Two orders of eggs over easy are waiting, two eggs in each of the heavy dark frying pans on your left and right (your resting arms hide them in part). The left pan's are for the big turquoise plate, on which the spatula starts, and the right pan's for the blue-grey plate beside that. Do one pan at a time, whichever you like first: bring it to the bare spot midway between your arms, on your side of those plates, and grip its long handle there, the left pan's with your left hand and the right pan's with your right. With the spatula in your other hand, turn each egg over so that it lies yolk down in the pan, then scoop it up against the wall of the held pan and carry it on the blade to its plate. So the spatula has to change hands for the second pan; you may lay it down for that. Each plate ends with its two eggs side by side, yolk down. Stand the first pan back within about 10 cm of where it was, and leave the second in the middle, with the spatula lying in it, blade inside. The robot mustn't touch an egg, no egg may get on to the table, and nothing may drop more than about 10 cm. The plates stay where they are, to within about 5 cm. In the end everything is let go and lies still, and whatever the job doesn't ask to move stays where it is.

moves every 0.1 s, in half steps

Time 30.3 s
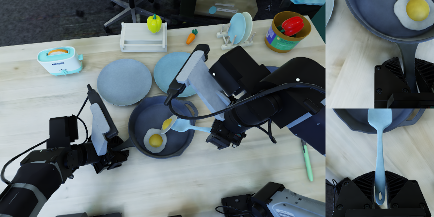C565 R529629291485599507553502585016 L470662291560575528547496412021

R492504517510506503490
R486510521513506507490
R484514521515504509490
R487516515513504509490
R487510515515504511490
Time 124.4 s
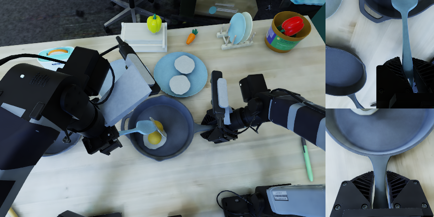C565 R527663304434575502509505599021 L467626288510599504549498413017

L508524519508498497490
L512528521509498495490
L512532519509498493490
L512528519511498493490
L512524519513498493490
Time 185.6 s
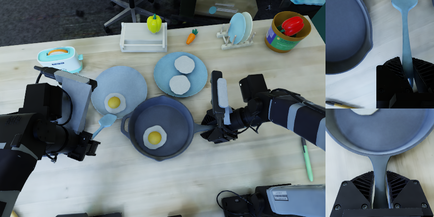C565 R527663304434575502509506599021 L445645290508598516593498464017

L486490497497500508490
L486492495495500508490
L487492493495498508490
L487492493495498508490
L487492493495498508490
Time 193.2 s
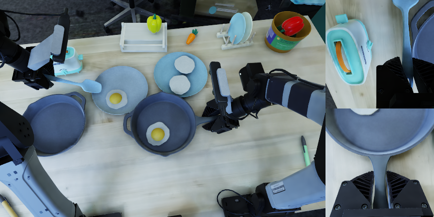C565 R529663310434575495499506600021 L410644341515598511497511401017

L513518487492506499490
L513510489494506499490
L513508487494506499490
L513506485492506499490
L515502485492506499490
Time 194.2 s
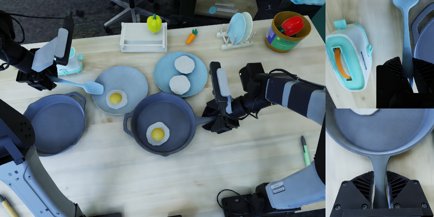C565 R529663310434575495499506600021 L411646342515598510494511401017

L503498484494502499490
L503498486
L501498490
L499498494
hold
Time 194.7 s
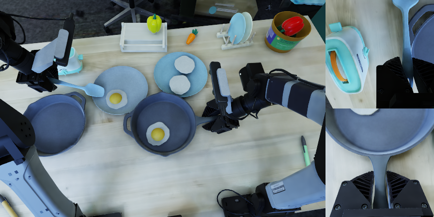C565 R529663310434575495499506600021 L412646340516598507493509401017

hold
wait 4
L506502501500498498490
L512506499501498494490
L518510498501498492490
L522512498501498490490
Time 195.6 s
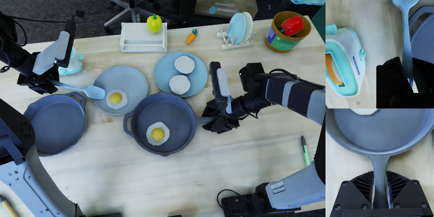C565 R529663310434575495499506600021 L412648338517598505494506400017

L526510502507500489490
L529508509511502487490
L531508513513504487490
L531506517515504487490
L532504521515506487490
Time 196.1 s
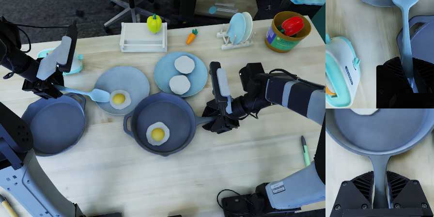C565 R529663310434575495499506600021 L416650335522597504493506400017

L534502521515508487490
L534500523515510487490
L536498523513510487490
L532496521513508489490
L532496521513506489490
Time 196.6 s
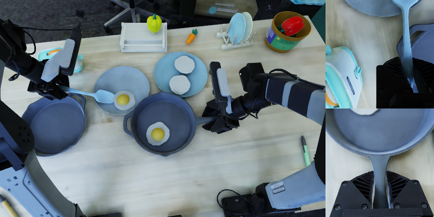C565 R529663310434575495499506600021 L419652336525597504489507401017

L532496519513506487490
L530494519513506489490
L526492521513504491490
L522490520513504491490
L518490522513502493490
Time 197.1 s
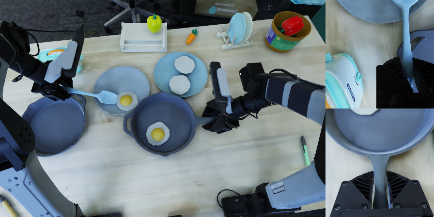C565 R529663310434575495499506600021 L422653335527596504487508401017

L516488520513502493490
L516488520513502493490
L516488520513502493490
L514488517511500493490
L511490513509500495490
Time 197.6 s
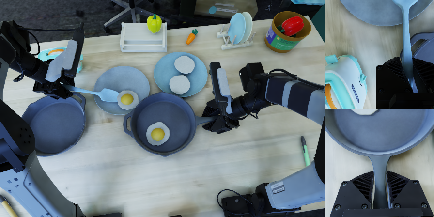C565 R529663310434575495499506600021 L423652337529595508487512402017

L505494509504500496490
L502498504
hold
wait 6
L506502501
L514504499500502500490
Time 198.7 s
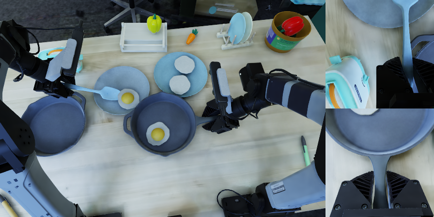C565 R529663310434575495499506600021 L424651338531595510487514402017

L522504498500504500490
L528506497
L529506493498504500490
L525502492
L519500494500502500490
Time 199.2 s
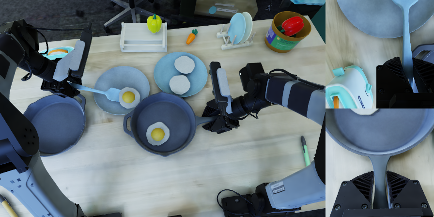C565 R529663310434575495499506600021 L429652338531595508482514403017

L517500492
L519500492
L521500492500500500490
L515500493
L509500495
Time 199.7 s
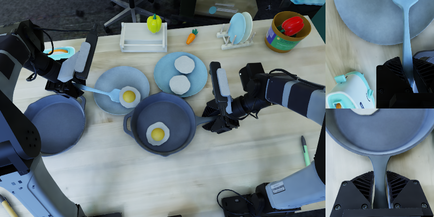C565 R529663310434575495499506600021 L432652338531595508480515403017

L503500494
L501500494
L501500494
L501500494
L500500496
hold
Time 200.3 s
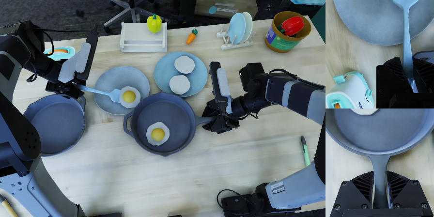C565 R529663310434575495499506600021 L432652337531595508481515403017

hold
hold
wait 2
L508500499498500498490
L516502497494498497490
L524502498492498497490
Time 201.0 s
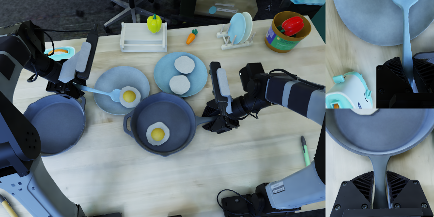C565 R529663310434575495499506600021 L433653337531595508483514403017

L530504497490498495490
L531504495488498495490
L529506495486498495490
L529508493487498493490
L531510491485498493490
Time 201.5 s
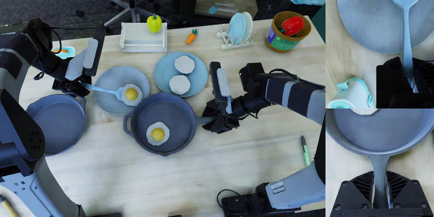C565 R529663310434575495499506600021 L438652338532594507483513402017

L523516486481494488490
L514518483477492484490
L506522480476490480490
L504528480474490477490
L498522476474488477490
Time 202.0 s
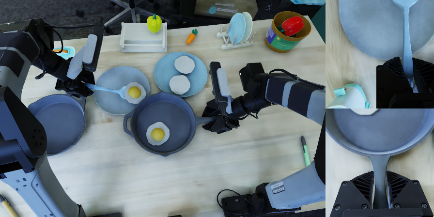C565 R529663310434575495499506600021 L440651337538592503488509401017

L494514477478488478490
L494502477482488478490
L496498478484488478490
L496494478486488479490
L498490478486488479490
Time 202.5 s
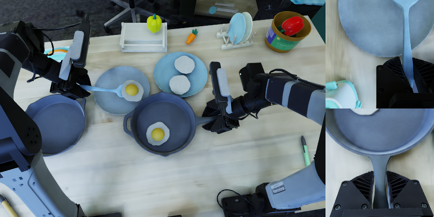C565 R529663310434575495499506600021 L438650335546589503495506400017

L502494480488490483490
L504498482487494487490
L507500485489496491490
L505502484489498491490
L505502484489498493490
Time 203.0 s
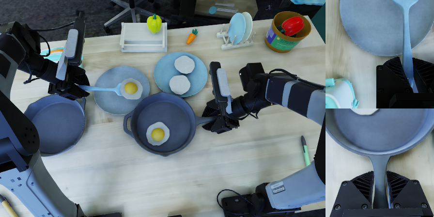C565 R529663310434575495499506600021 L438649335549587504498505400017

L505502484489498493490
L503502488491498493490
L501504494492498495490
L498506498
L498512498
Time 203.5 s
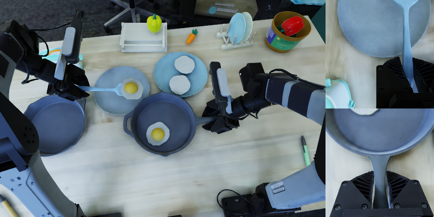C565 R529663310434575495499506600021 L439648333551586501499502400017

L500514498
L500510500
hold
hold
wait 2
L506488482502496500490
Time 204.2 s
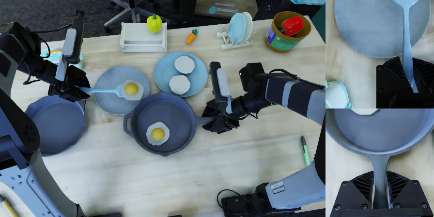C565 R529663310434575495499506600021 L439649333552585500499500400017

L511478465502492500490
L519470444502488500490
L519452444512484503490
L521448446518480506490
L521458444520478506490
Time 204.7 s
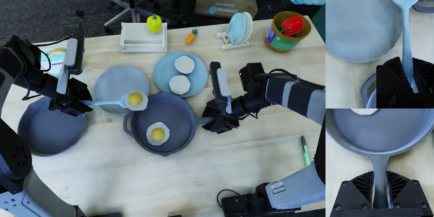C565 R529663310434575495499506600021 L444646318553585499508494400017

L513474469518484506490
L515484469516482505490
L515488471515482507490
L517490465513484507490
L517482473515486509490
